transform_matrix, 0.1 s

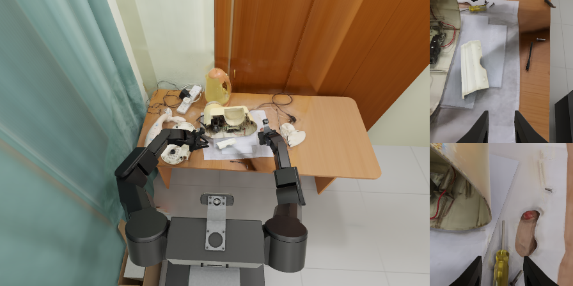R 666 -238 54, 69 24 -69, 34 -94 1, 35. L 540 72 127, 15 -80 -58, -98 -18 0, 22. Camera -139 -5 1194, 54 3 -84, 4 -100 0
right matrix: 0.644 0.338 0.686 0.666 0.236 -0.941 0.242 -0.238 0.727 0.006 -0.686 0.054; gripper: 0.035
left matrix: 0.098 -0.984 0.147 0.540 -0.567 -0.177 -0.804 0.072 0.818 -0.004 -0.576 0.127; gripper: 0.022

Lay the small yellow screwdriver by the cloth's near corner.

right matrix: 0.668 0.322 0.670 0.673 0.229 -0.947 0.227 -0.234 0.708 0.002 -0.706 0.034; gripper: 0.031
